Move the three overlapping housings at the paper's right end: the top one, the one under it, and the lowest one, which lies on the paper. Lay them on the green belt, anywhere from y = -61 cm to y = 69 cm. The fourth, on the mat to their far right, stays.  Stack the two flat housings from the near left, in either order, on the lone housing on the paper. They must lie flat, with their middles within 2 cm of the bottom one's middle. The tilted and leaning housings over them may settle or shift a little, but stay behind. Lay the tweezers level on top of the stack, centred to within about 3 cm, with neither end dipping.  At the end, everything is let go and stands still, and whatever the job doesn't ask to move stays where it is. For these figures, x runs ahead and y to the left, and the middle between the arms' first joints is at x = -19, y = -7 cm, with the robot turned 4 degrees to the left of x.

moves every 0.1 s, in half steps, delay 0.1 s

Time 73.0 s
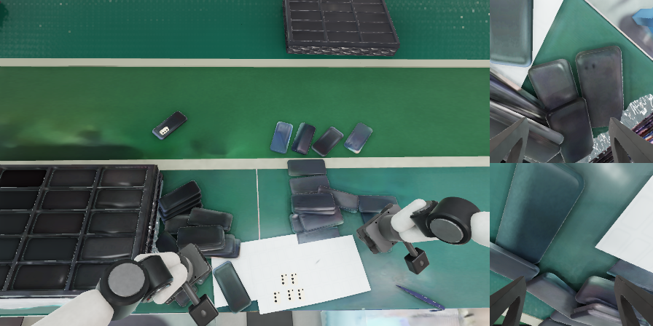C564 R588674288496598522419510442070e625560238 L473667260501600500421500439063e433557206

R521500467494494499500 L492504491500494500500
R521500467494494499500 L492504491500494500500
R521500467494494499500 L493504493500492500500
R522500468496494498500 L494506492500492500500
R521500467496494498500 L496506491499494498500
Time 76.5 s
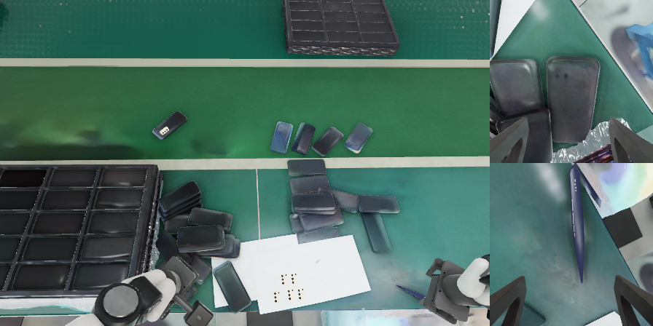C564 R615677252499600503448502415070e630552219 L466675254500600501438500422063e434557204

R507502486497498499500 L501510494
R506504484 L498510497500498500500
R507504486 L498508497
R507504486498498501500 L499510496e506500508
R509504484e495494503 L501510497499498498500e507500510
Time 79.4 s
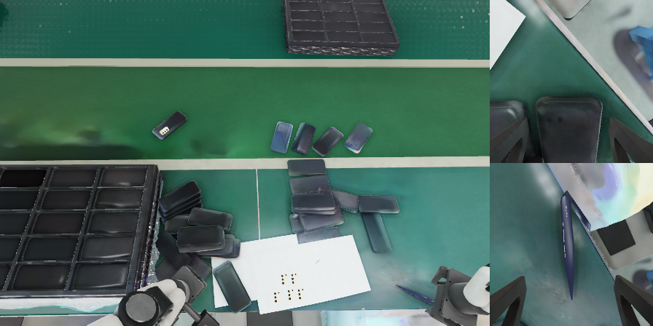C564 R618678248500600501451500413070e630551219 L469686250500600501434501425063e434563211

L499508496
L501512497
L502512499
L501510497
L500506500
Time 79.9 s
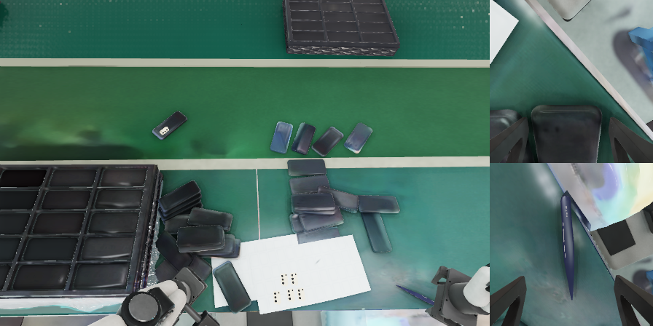C564 R618678248500600501451500413070e630551219 L469688250500600500434501425063e434565212

hold
hold
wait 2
L500500500500502500491
L500500500500502500491
L500500500500502500482
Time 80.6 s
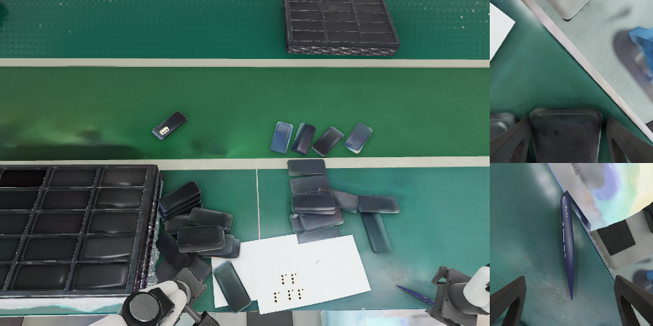C564 R618678248500600501451500413070e630551219 L469688249500600500434501425060e434565212

L500500500500500500482
L500500500500500500482
L502500499500500500491
L500500500500500500491
L509494482500500500491
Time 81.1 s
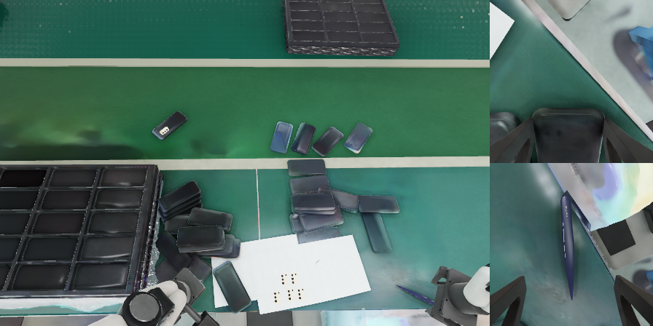C564 R618678248500600501451500413070e630551219 L469688250500600501434501425053e434565212

L516490463
L533484452
L533480463
L533480473
L523484477
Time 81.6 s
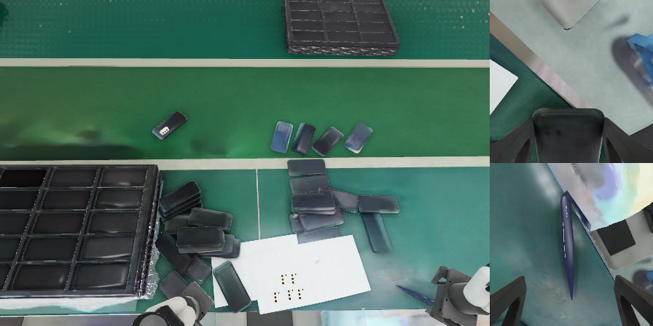C564 R618678248500600501451500413070e630551219 L476686242501600501433501426053e434564209

L513488484
L512490485
L510490486
L510490486
L507492493
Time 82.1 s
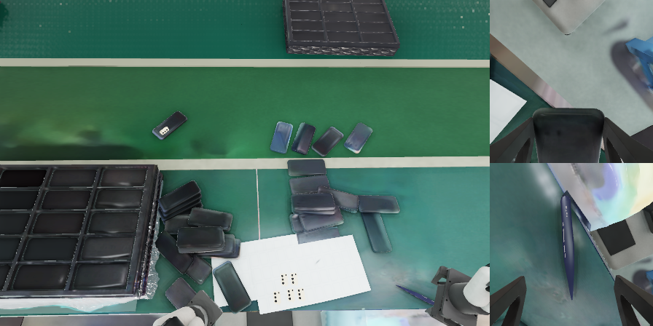C564 R618678248500600501451500413070e630551219 L480684238501600501433501426053e434563208

L506492494
L506492491
L508492490
L506494491
L503494493
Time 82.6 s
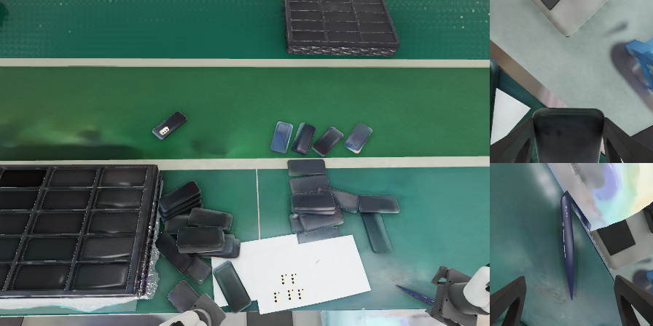C564 R618678248500600501451500413070e630551219 L482683236501600501433501426053e434563208

L501494494
L499496498
L499496498
L499496498
L499496498
hold
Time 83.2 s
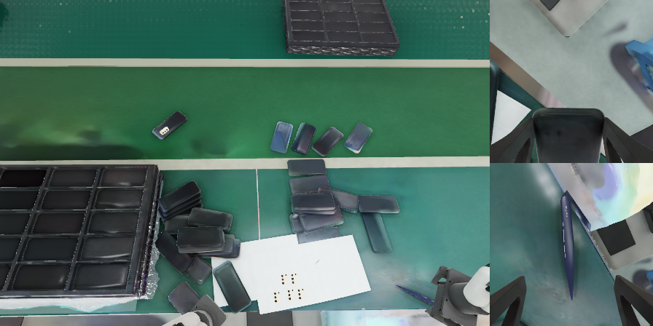C564 R618678248500600501451500413070e630551219 L482683236501600501433501425053e434563208

hold
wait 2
L514500507500506500490
L529500512500512500490
L556500523502522499490
L571498530502528499490
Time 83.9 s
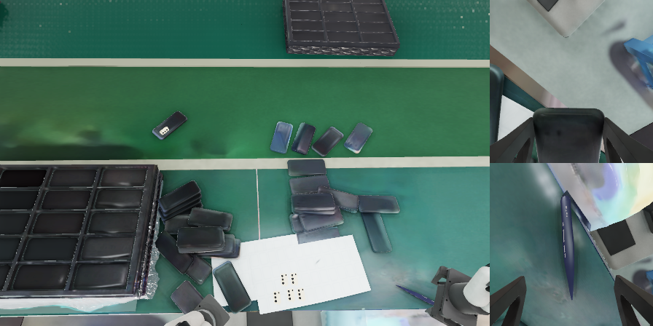C564 R618678248500600501451500413070e630551219 L485683236499600500430499429053e434565209

L560498525501522497490
L554498526503518498490
L544500523502518499490
L545502520502518499490e513518544
L535502520502514499490e515512540
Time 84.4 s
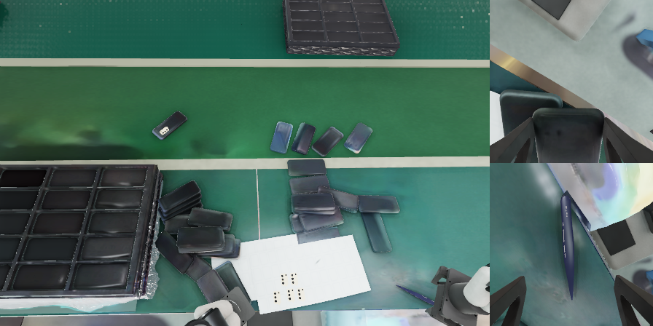C564 R618678248500600501451500413070e630551219 L496683240499600500420499440053e435571218

L527504511500510500490
L513504506
L507508503500504500490
L505514504
L507516503
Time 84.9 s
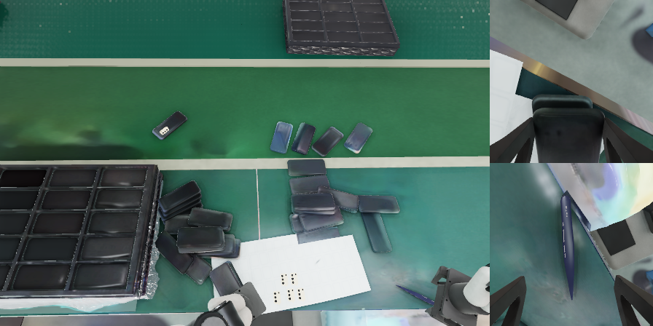C564 R618678248500600501451500413070e630551219 L502682243500600502415501447053e437573224

L508514502
L506514501497502499490
L505512504e509506518
L506512506500504500490e511506519
L508508504
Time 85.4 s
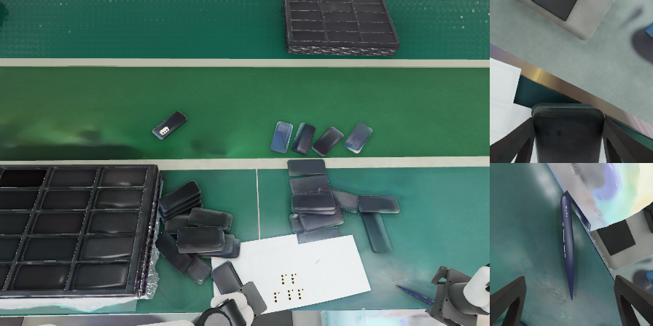C564 R618678248500600501451500413070e630551219 L503685244500600501414500448053e438576226

L505506504
L502504503
L501504502
L501502502
L501502502
L503502501
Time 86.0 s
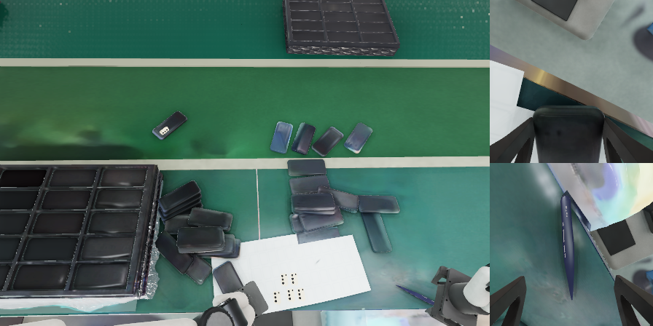C564 R618678248500600501451500413070e630551219 L504686244500600501414500449053e438576228

hold
hold
hold
hold
L500500500500500500514
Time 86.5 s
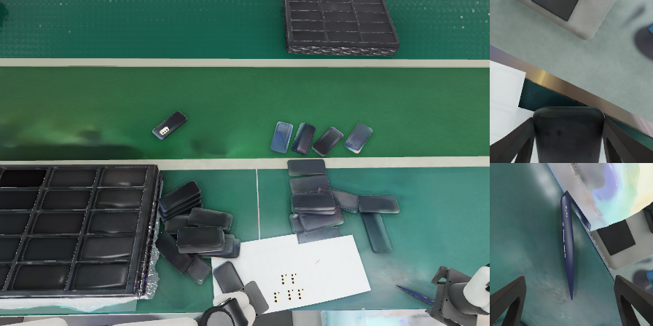C564 R618678248500600501451500413070e630551219 L504686244500600501414501450053e439576228

L500498500500500500513
L497480502500498500510
L495462503
L468448521500484500500
L444448535498472501500
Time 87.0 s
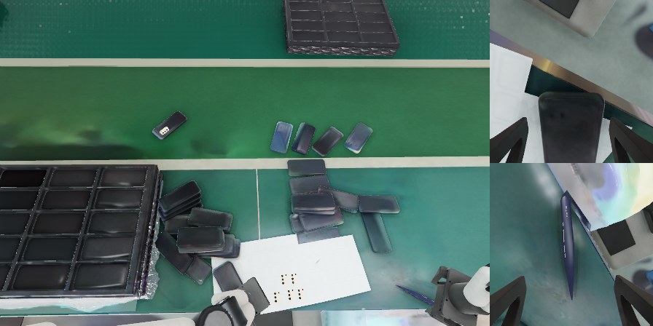C564 R618678248500600501451500413070e630551219 L503682245501600501415501447064e438572226

L429464552501470502500
L438476551503474501500
L442488539500478500500
L442494536500480500500
L451496535501482502500
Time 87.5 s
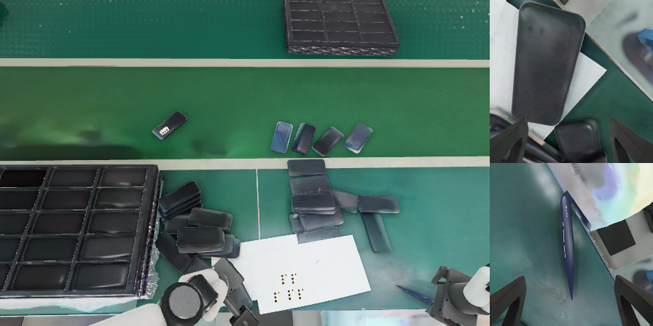C564 R618678248500600501451500413070e630551219 L489676255500600500429500430064e436564217

L462496526501486502500
L470496520500490500500
L475498517500492500500
L480498513500494500500
L488502508
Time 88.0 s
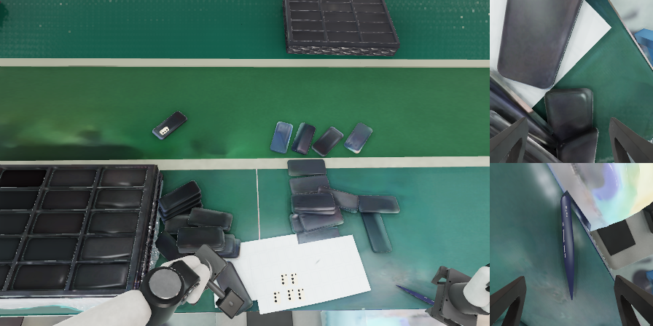C564 R618678248500600501451500413070e630551219 L481675260500600500436500423064e435562215

L488506508500496500500
L490508507
L493508504
L496508505500498500500
L499508506
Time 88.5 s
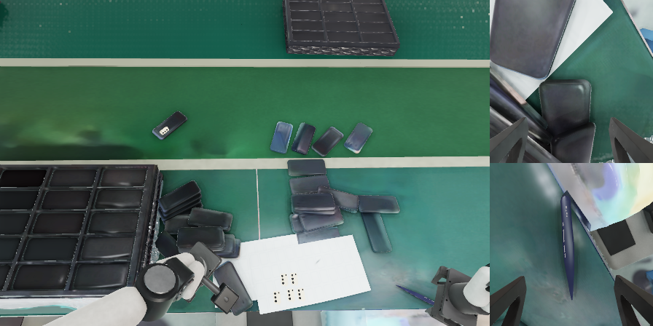C564 R618678248500600501451500413070e630551219 L478677262499600500439500421064e435562216

L499508506502498499500
L499504506
hold
hold
hold
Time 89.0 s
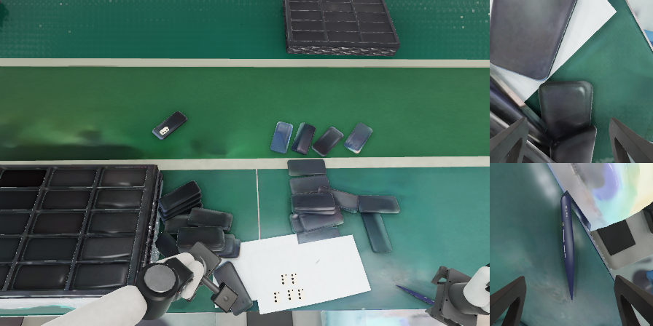C564 R618678248500600501451500413070e630551219 L478678262500600500439500421064e435563216

hold
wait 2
L498516501
L499530503
L500524500
L504520499499502498500
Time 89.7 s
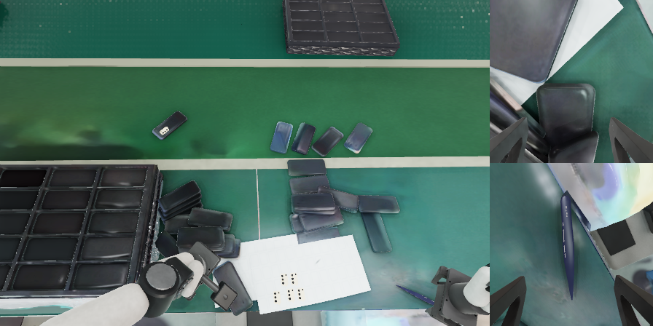C564 R618678248500600501451500413070e630551219 L477681262500600500440500420064e435565218

L502520503
L500522500
L503518498
L501512502
L501508502
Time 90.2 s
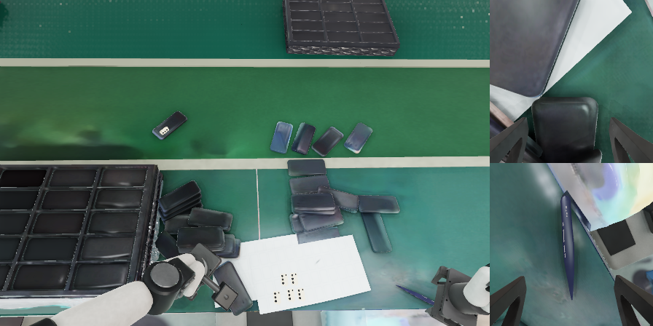C564 R618678248500600501451500413070e630551219 L478686262501600499440500420064e435569220

L499506503
L499508503
L499510503
L499510503
L499508503
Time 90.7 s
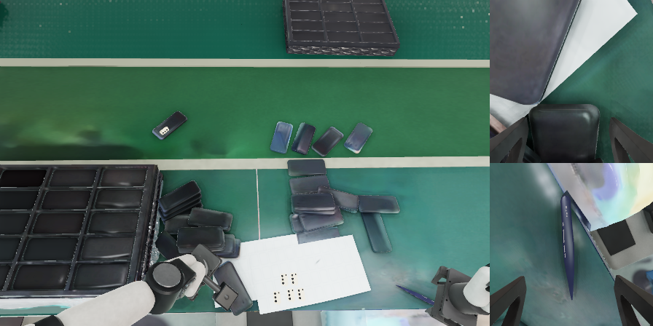C564 R618678248500600501451500413070e630551219 L478688262501600499440500420064e435570221

L499504503
hold
hold
hold
L499500503501502502491
L500500500501502502491
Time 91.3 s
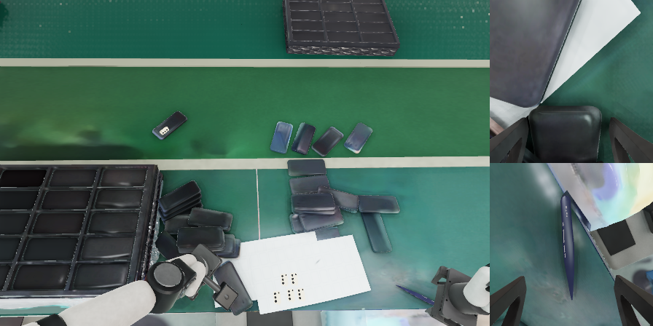C564 R618678248500600501451500413070e630551219 L478688262501600500439500421062e435571222

L499500498498500501482
L501500497498500501482
L501500497498500501482
L501500497500500500491
L501500497499500498491
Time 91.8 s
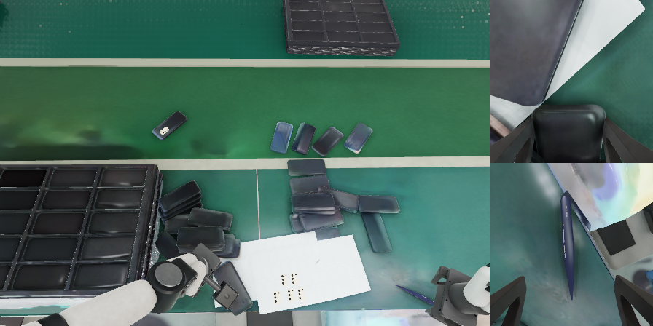C564 R618678248500600501451500413070e630551219 L478689263500600500439500421053e435571222

L500496500498500497491
L497492499495500496490
L493492497497506495490
L492496491499512498490
L486498486500522500490
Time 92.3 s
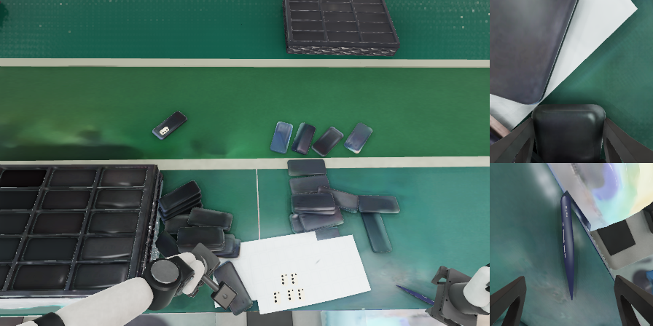C564 R618678248500600501451500413070e630551219 L478688263502600498438500422053e435570222

L481498479500528500490
L486498471501530502490
L497498463501530502490
L517496453502518499490
L531496446501508497490
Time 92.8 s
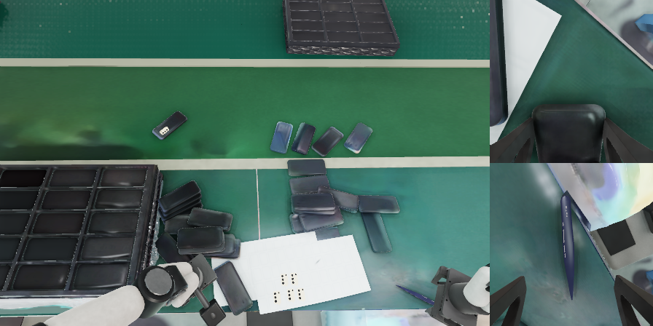C564 R618678248500600501451500413070e630551219 L476688256500600498421499439053e435568219

L534496443
L528496452
L518496466
L514490474
L512486475503500501490
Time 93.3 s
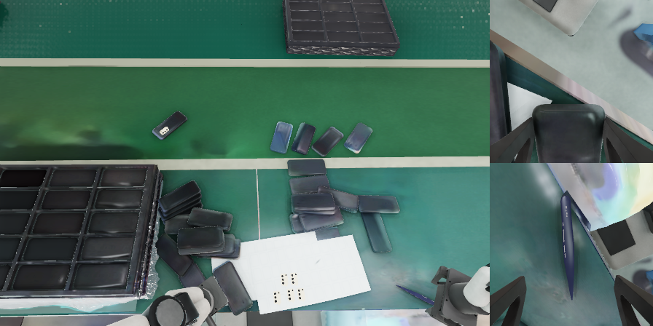C564 R618678248500600501451500413070e630551219 L482688245501600498419500442053e435567216

L516484470
L510488483
L502474496502500503490
L501460497
L498468501
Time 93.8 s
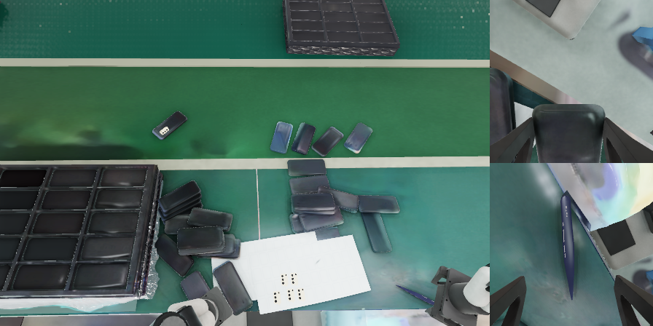C564 R618678248500600501451500413070e630551219 L485684240501600499419500442053e435565214

L497486502
L499496496
L501498494
L501498494
L501498494
L502496496
hold
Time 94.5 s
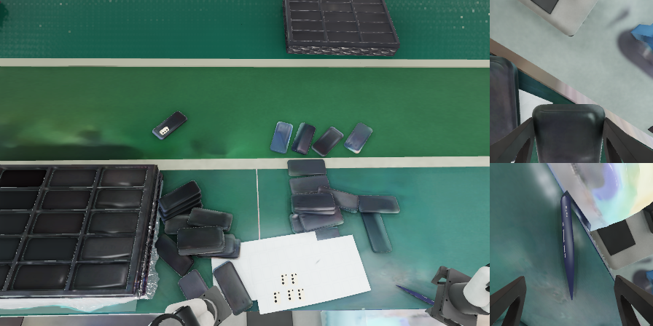C564 R618678248500600501451500413070e630551219 L484681240500600499419500441053e435562211

hold
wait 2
L521500505503504501490
L542500508502506499490
L564500513501510497490
L565502511499510498490
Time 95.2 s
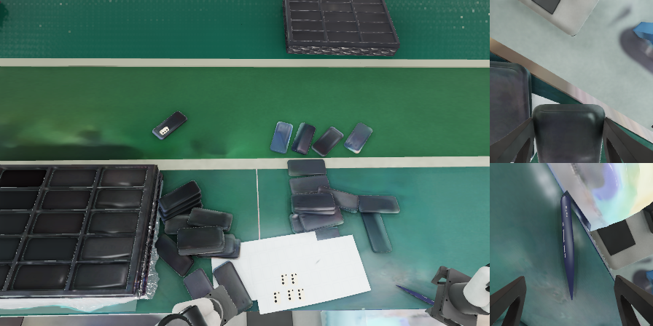C564 R618678248500600501451500413070e630551219 L489681241500600500417500444053e435564213

L557502513499508498490
L547500512501506497490
L537500509501504497490
L526500507
L519506507
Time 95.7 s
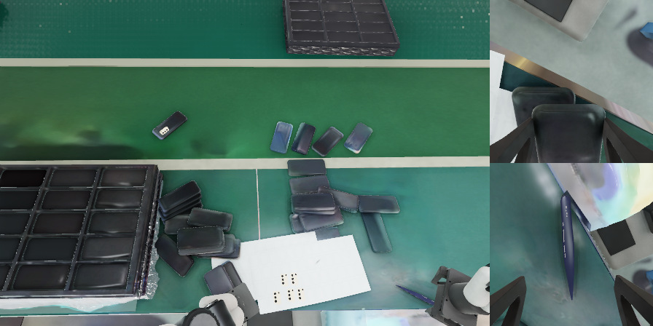C564 R618678248500600501451500413070e630551219 L499681242500600499414500449053e436569221

L516512506500502500490
L515514504e511512527
L507514507e511508524
L506510506
L509510506
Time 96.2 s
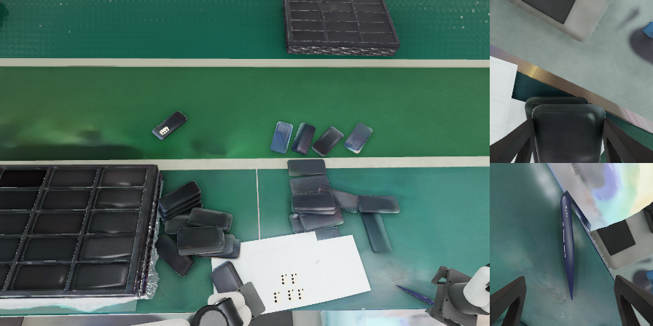C564 R618678248500600501451500413070e630551219 L502683243500600499413499450053e438572225

L508510504
L506512506502500499490
L507510503
L504506502
L502504503
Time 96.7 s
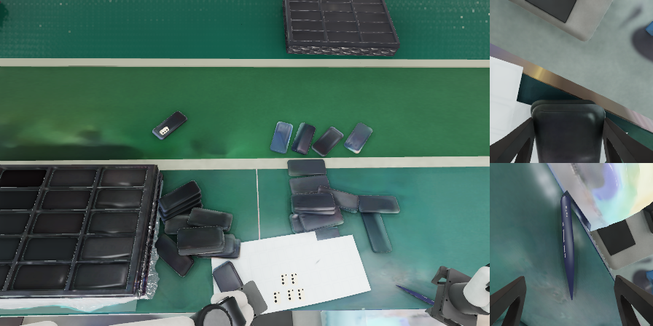C564 R618678248500600501451500413070e630551219 L503684244500600500413500451053e438574227

L502504503
L502504503
L502504503
hold
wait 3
R500510500500498500491 L500498500500500500514
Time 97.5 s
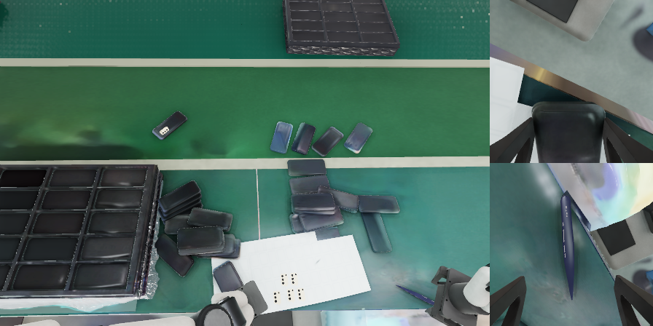C564 R618678248500600501451500413070e630551220 L503685244500600500413500451053e438574227

R498518501500496500491 L500496500500500500513
R500524500500496500482 L500486500500500500510
R496526501498496501482 L500476500
R497524502500496500482 L501472502
R496514505500496500487 L497482499
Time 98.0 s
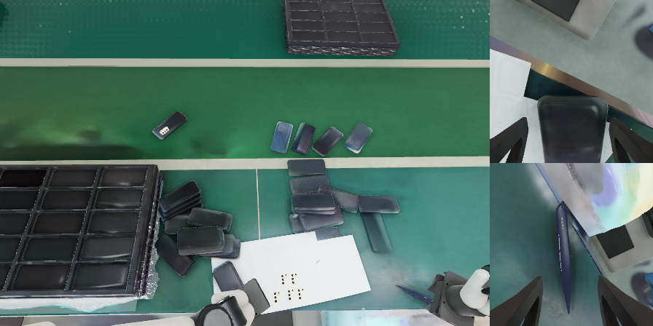C564 R619682246500600500452500412041e630553222 L504682245501600501413502450064e438573226

R494510502500498500492 L497484495
R498508504 L497480492
R498510504 L498478494
R498510504 L497482492
R496510505 L497484495
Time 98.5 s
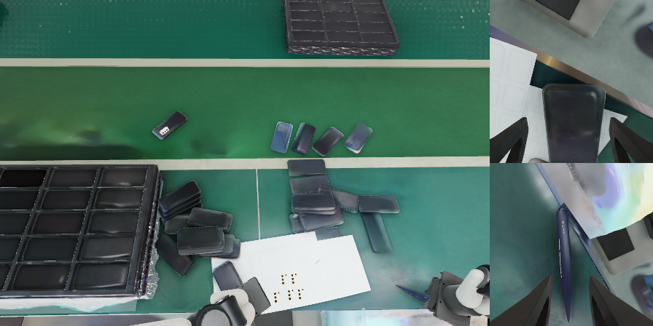C564 R619684246500600500453500412030e630555224 L504679245501600502413502450064e438570225

R495508503 L498484494e503480498
R496508505 L498484494e503480498
R496506505 L500484500
R496506505 L504484502
R498506504 L505486497
